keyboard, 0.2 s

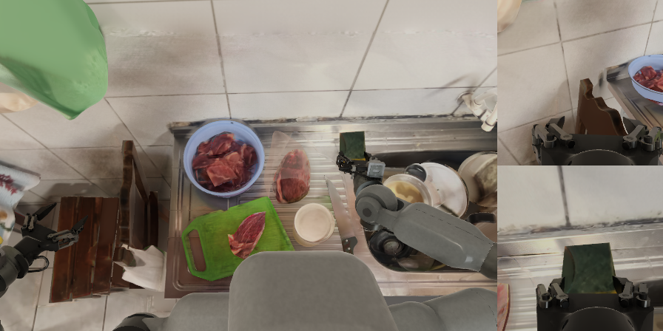R 323 1113 459, 4 68 73, 100 0 -5, 73. L -441 933 228, 29 59 76, 94 0 -35, 89. Camera 1166, 0 94 35, 100 0 0

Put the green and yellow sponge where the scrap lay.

R> a5 w1 x7
